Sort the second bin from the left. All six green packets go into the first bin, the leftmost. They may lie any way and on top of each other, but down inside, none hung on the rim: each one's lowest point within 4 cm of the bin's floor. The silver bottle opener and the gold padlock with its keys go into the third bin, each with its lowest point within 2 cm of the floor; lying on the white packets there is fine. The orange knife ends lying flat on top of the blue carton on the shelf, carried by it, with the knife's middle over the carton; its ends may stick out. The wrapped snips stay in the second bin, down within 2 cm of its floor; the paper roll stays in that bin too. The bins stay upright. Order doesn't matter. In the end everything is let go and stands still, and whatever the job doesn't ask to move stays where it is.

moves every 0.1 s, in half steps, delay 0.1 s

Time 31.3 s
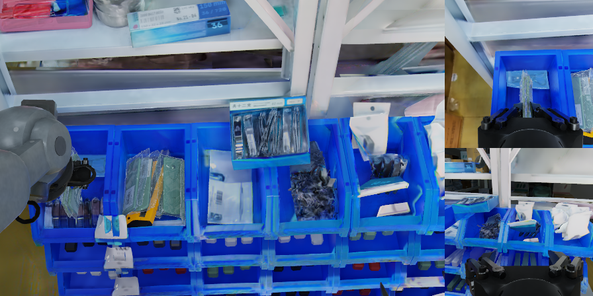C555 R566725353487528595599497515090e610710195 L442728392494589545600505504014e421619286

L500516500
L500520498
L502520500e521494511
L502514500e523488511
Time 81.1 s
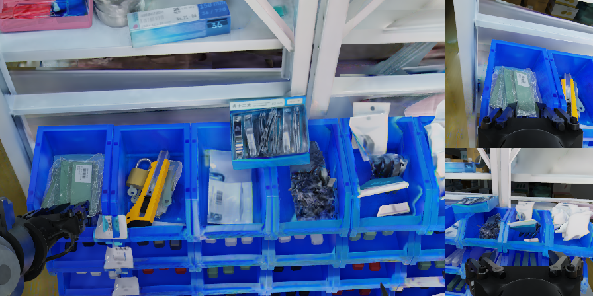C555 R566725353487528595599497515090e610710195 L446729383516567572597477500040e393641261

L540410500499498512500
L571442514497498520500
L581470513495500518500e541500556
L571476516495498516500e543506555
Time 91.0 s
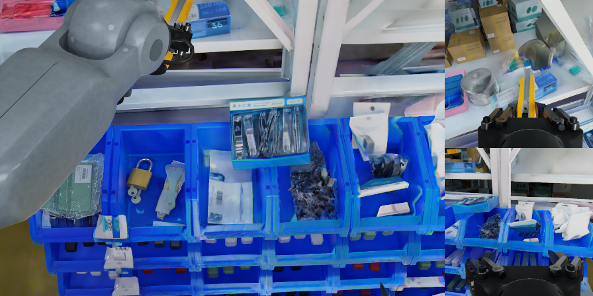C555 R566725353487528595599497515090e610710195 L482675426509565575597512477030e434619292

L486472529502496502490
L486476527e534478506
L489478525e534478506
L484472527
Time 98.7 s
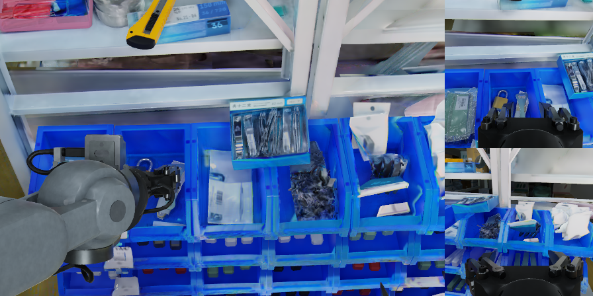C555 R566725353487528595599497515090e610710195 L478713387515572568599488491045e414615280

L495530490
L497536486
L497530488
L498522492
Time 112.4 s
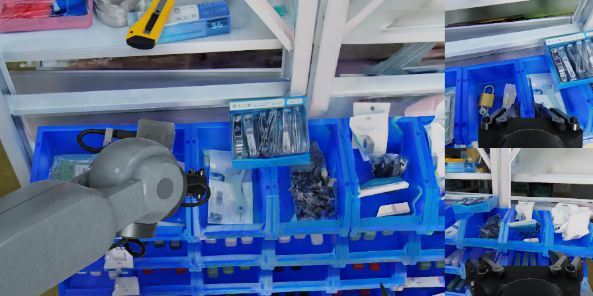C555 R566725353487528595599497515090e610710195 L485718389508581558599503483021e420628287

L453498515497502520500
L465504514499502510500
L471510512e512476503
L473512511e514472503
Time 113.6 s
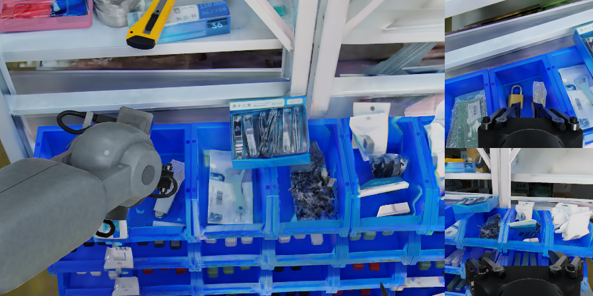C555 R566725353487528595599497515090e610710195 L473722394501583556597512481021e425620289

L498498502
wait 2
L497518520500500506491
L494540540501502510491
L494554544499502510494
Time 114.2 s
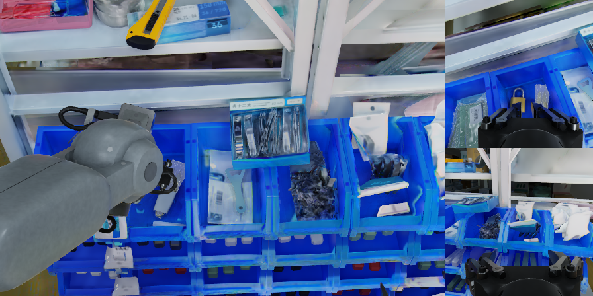C555 R566725353487528595599497515090e610710195 L473725398499582557597515480014e429622291

L488550539499502510500
L490532531500500508500
L493528522
L493528518500500504500e530514510
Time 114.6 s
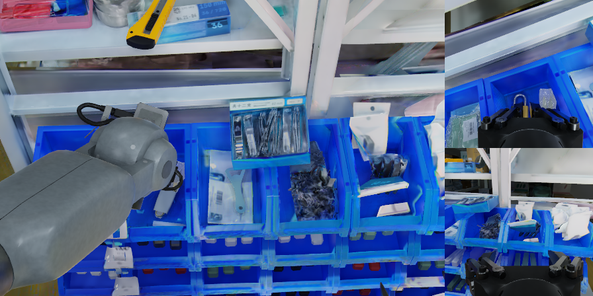C555 R566725353487528595599497515090e610710195 L472733405495582557596520479013e437629295

L493528516e528512510
L495522514
L496512508
L496510504
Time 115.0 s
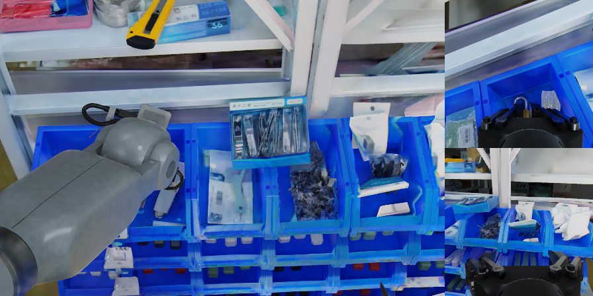C555 R566725353487528595599497515090e610710195 L471737407494582557595521479013e441631296

L500514502
L500518502
L500520500
L500516502
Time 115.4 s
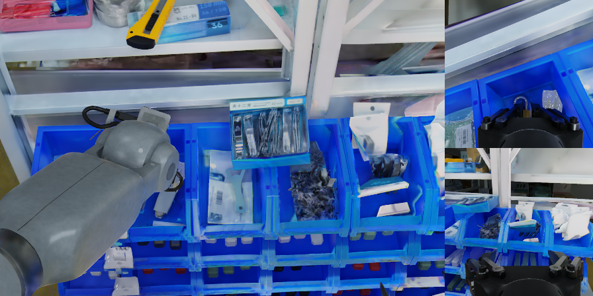C555 R566725353487528595599497515090e610710195 L471739408494582557595521479013e442633297

L500512502
L500506500
hold
hold
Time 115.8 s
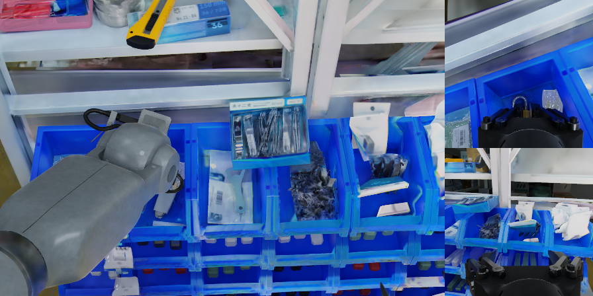C555 R566725353487528595599497515090e610710195 L471740408494582557595521479013e443634297

hold
L500502500500500502487
L500502500500500502487
L500502498500500500493
hold
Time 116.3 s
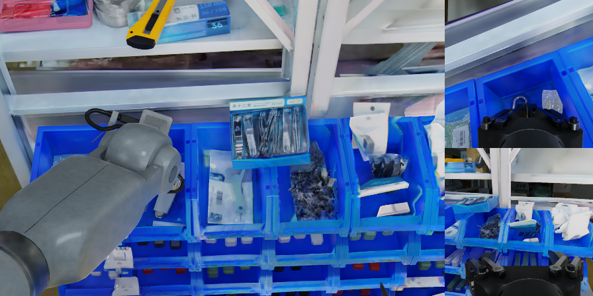C555 R566725353487528595599497515090e610710195 L471740408494582557595522479004e443634297

hold
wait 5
L506474492
L511448487
L517410479
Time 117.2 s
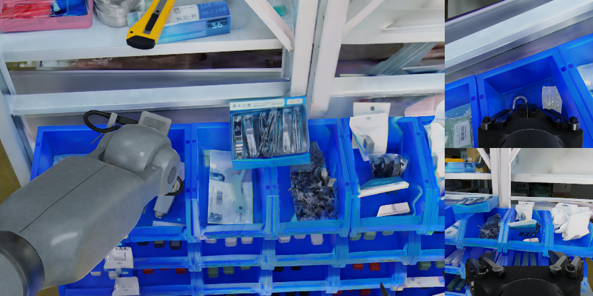C555 R566725353487528595599497515090e610710195 L471738405493583555595522479004e440630296

L520388469
L539398456504510498496
L559414449502520498496
L569454454502526500496
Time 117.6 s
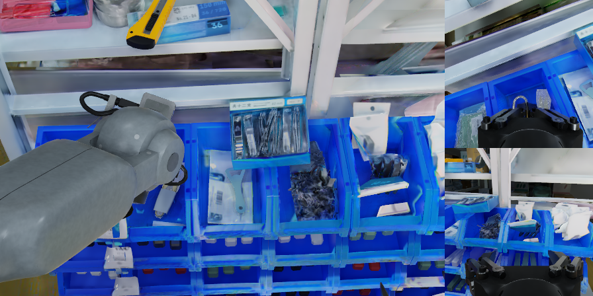C555 R566725353487528595599497515090e610710195 L477719396497583556594522474004e434618292

L572478466502528500496
L566496470500526500496
L562494473502526500496
L565490476504528498496e518470499
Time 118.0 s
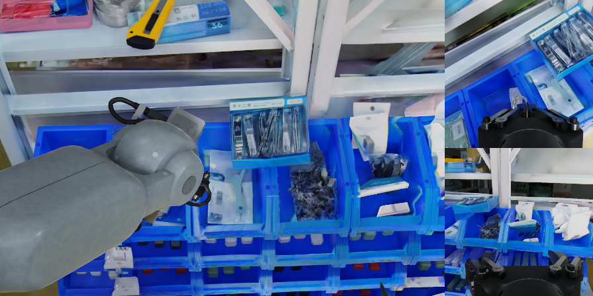C555 R566725353487528595599497515090e610710195 L489718389507582556587522456004e433612290

L563492476502526498496e522470499
L561498479502526502496
L567504482502526500496
L561506483502524500496
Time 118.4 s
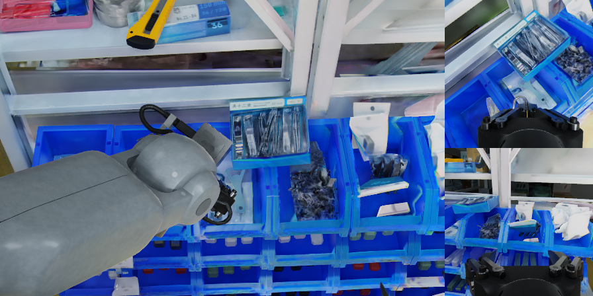C555 R566725353487528595599497515090e610710195 L502718384518582554577522441004e437610291

L535526512502512500496
L516546537
L506548542
L504538538
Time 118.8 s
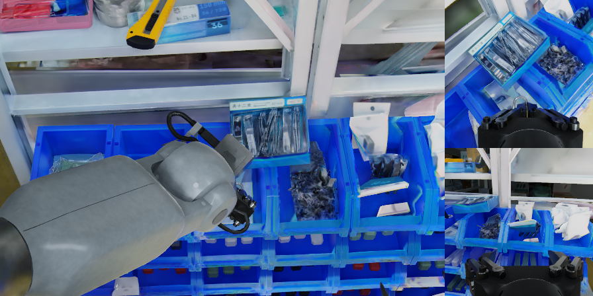C555 R566725353487528595599497515090e610710195 L507727386521583552574522436004e442615294

L504530536
L504528530
L501522526e506534506
L503512520e500526504
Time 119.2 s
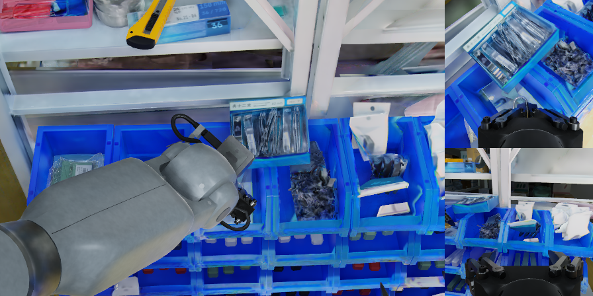C555 R566725353487528595599497515090e610710195 L507733391520582553574522436004e446621296

L505510512
L503508510
L506510508
L505508510
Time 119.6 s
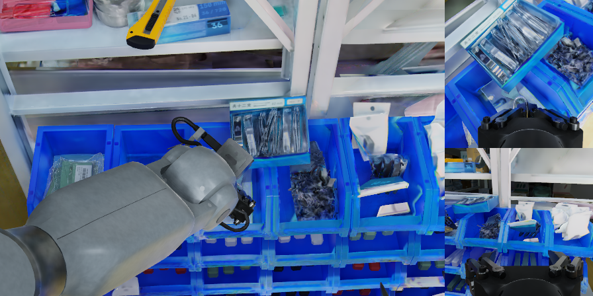C555 R566725353487528595599497515090e610710195 L507736392521582553574522437004e446625297

L503508510
L501510510
L504506508
L506500506e494510500
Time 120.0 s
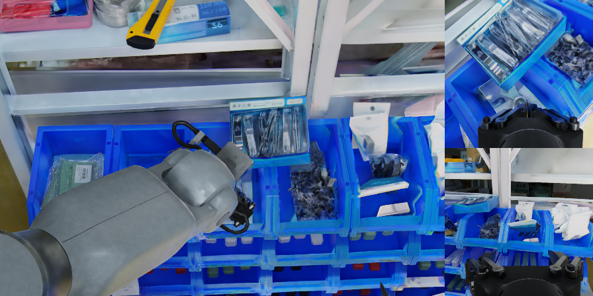C555 R566725353487528595599497515090e610710195 L507738393521582553574522437004e447627297

L504498502e494508500
L504498502
L504498502
L504498502
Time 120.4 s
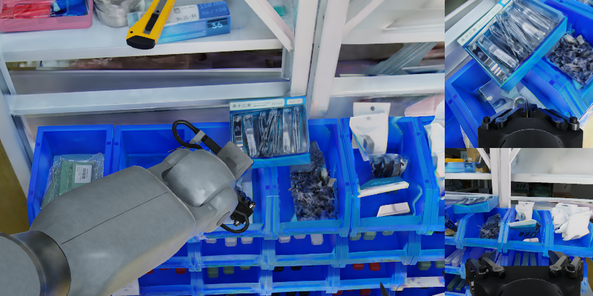C555 R566725353487528595599497515090e610710195 L508738393521582553574522437004e446628297

L504498502
L504498502
hold
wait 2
L500500502500502500514
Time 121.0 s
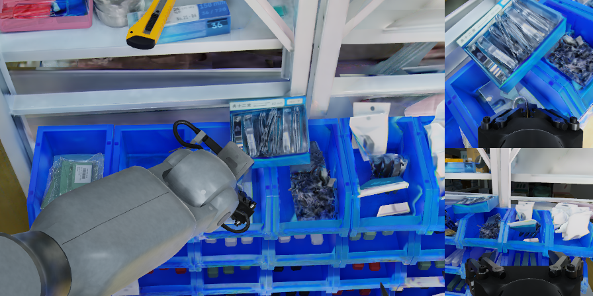C555 R566725353487528595599497515090e610710195 L508738393521582553574522437004e446628297

L500498500500502500511
L496480492500500500508
L493462486
L490432467
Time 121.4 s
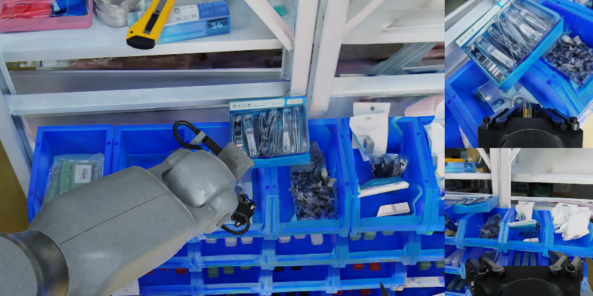C555 R566725353487528595599497515090e610710195 L507735392521582553574522436013e443624296

L489416449
L488412431500496496500
L488416423502490492500
L486436423503480486500
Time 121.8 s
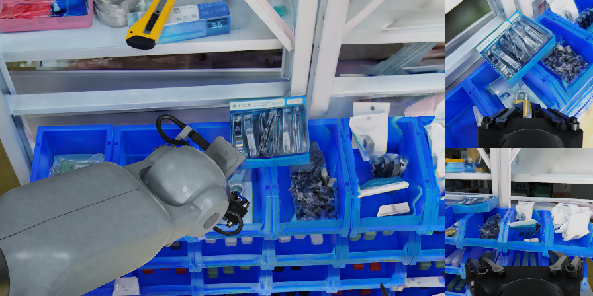C555 R566725353487528595599497515090e610710195 L503719381520581555578521441013e432614290

L488452427503474482500
L491472443503480486500
L498480464503490490500
L499486478500492494500
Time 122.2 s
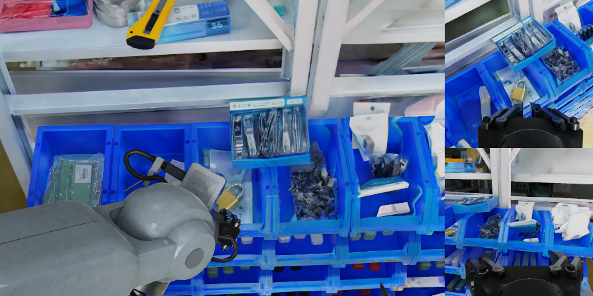C555 R566725353487528595599497515090e610710195 L501712370519578560588514454013e422610284

L495486484500492496500e493486490
L499486488502494496500
L493490488502494496500
L493492486500494496500
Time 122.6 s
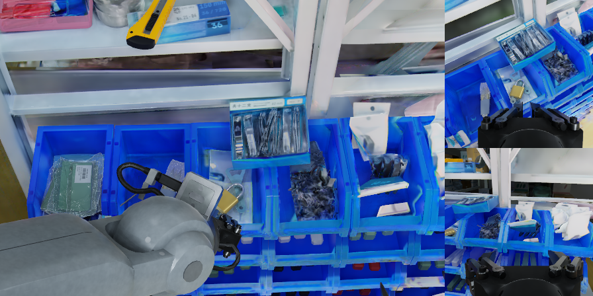C555 R566725353487528595599497515090e610710195 L500710367518577562591512459013e420609283

L495490488500494496500
L498490494
L500494498
L500496502
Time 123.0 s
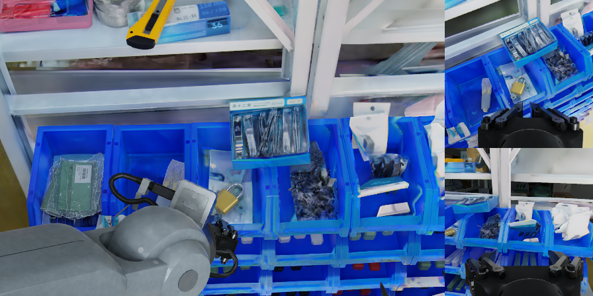C555 R566725353487528595599497515090e610710195 L500710366517577562592510462013e418609282

L500496502
L500496502
L500496502
hold
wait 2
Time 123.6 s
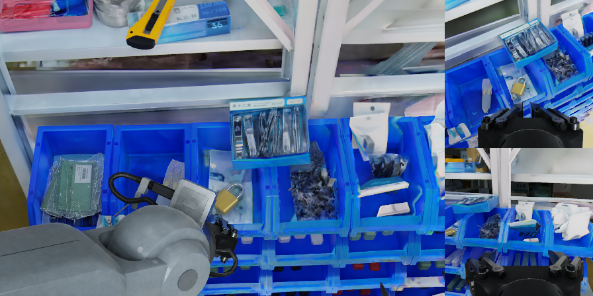C555 R566725353487528595599497515090e610710195 L499709366517576562592510462013e418608281

hold
hold
hold
hold
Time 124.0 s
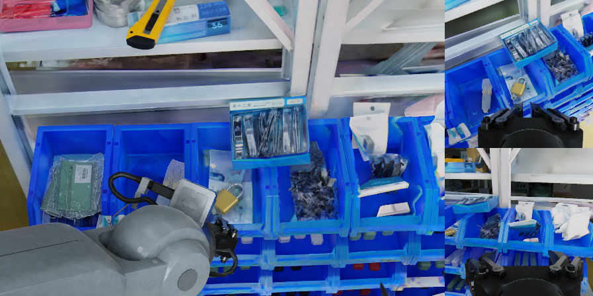C555 R566725353487528595599497515090e610710195 L500709366517576562592510462013e418608281

hold
hold
hold
hold
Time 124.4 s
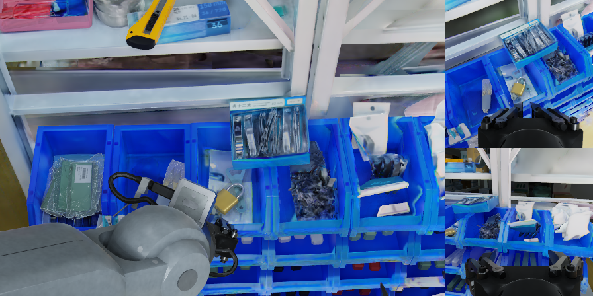C555 R566725353487528595599497515090e610710195 L500709366517576562592510462013e418608281

hold
hold
hold
hold
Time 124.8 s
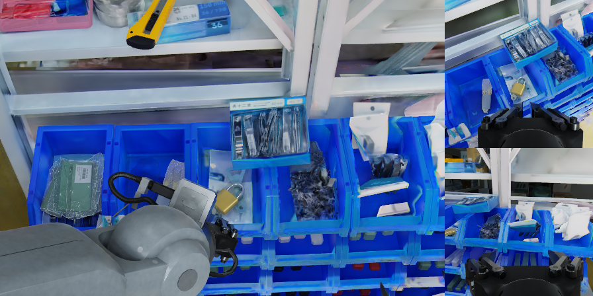C555 R566725353487528595599497515090e610710195 L500709366517576562592510462013e418608281

done
